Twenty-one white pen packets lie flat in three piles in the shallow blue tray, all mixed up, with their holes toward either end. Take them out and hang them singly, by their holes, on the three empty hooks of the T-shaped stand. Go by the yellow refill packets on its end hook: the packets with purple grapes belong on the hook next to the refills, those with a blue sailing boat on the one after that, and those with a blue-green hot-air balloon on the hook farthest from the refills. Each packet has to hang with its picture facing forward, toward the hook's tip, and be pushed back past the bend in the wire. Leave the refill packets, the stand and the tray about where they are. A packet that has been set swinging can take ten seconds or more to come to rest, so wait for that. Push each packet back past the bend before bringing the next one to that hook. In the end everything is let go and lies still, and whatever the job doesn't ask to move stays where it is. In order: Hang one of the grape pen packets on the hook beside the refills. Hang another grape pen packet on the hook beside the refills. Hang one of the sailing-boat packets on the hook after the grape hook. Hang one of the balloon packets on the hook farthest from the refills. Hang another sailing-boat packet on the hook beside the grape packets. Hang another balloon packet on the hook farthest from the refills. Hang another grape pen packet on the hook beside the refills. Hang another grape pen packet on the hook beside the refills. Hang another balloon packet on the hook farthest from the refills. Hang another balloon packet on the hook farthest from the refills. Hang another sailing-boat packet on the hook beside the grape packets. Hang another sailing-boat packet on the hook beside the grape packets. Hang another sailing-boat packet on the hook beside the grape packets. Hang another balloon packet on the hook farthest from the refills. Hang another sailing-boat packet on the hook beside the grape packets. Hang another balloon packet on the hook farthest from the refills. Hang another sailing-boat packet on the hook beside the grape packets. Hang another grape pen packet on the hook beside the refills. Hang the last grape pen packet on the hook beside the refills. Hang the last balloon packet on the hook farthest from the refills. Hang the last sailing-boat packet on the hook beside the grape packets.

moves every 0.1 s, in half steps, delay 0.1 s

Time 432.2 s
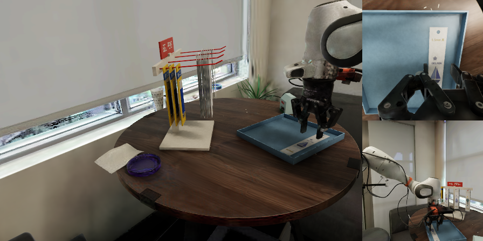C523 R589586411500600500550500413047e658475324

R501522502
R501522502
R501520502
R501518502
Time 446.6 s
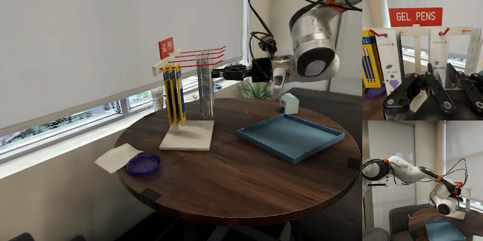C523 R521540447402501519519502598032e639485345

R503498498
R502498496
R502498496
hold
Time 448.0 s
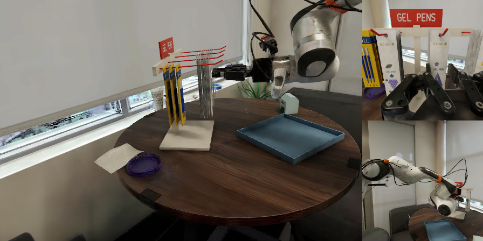C523 R522540447402500519519501598042e640485345

R588500482
R599500477
R597500474
R571502474
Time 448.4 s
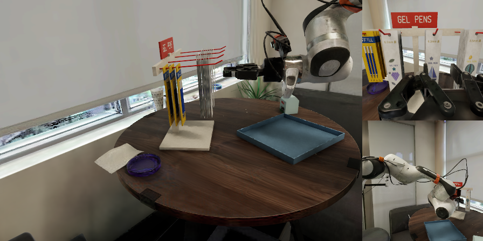C523 R532540447402499520520501598047e644483342

R556502474
R547504476
R542504479
R542504485
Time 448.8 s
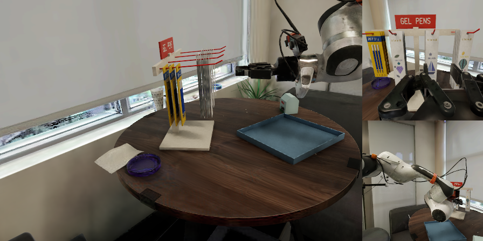C523 R540540444402498520520501598047e649480338

R536504487
R533502490
R528502490
R528502490
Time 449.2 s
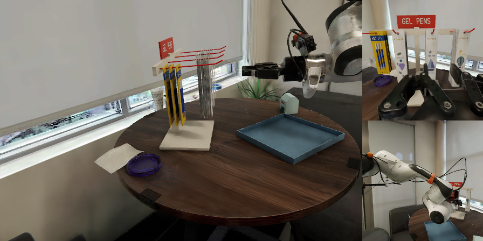C523 R545540443402499520520502598047e651479337

R527502492
R524502491
R518502494
R512502496
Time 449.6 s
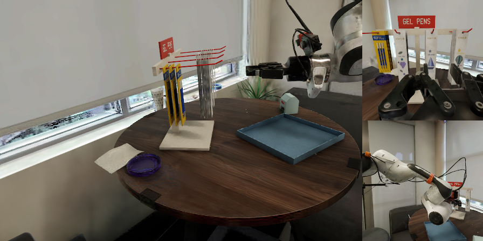C523 R548540442402499520520501598047e652478336

R508504497
R508504497
R506502498
hold
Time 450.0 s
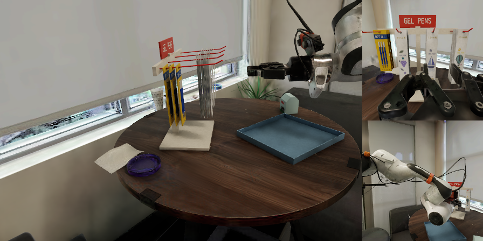C523 R549540442402499519519501598047e653478335

hold
hold
hold
hold
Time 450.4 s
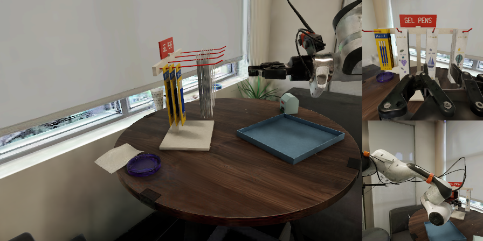C523 R549540442402499519519500598047e653478335

hold
hold
hold
hold
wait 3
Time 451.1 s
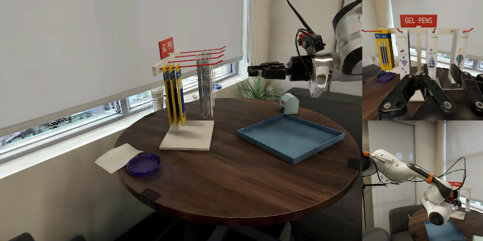C523 R549540442402500518518500598047e653478335

hold
hold
hold
hold
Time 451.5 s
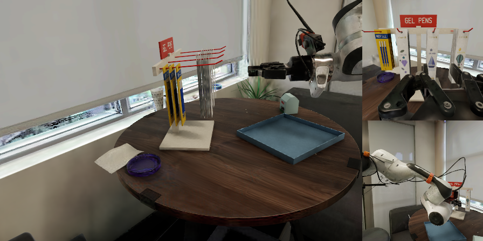C523 R549540442402499518518501598047e653478335

hold
hold
hold
hold
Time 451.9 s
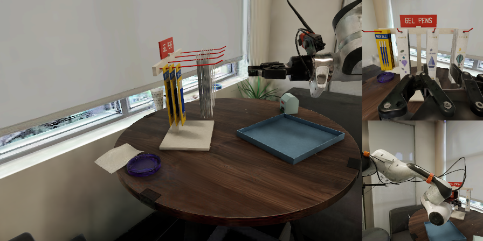C523 R549540442402499518518501598047e653478335

hold
hold
hold
hold
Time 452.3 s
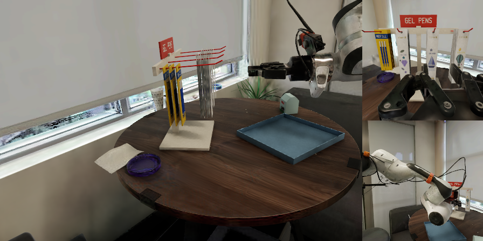C523 R549540442402499518518501598047e653478335

hold
hold
hold
hold
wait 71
done
